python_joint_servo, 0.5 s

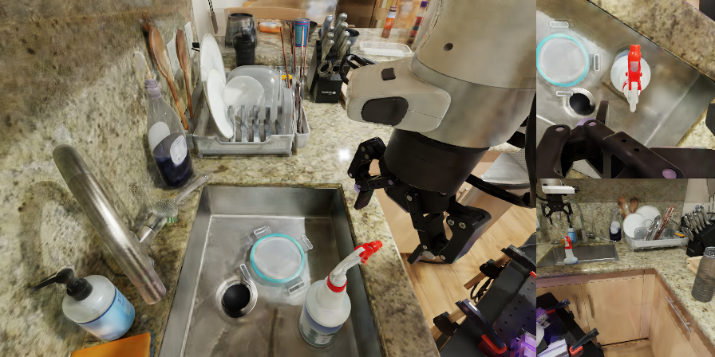R joints 31 -9 15 -125 2 117 -40, 351 361 389, 1 -1 -100, -99 12 -1, 88. Camera 281 604 673, 58 -43 -69, -58 -81 1
arm.servo_j([0.535, -0.157, 0.261, -2.184, 0.028, 2.038, -0.692])
arm.gripper.move(0.088)

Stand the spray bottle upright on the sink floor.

arm.servo_j([0.533, -0.186, 0.254, -2.199, 0.056, 2.027, -0.712])
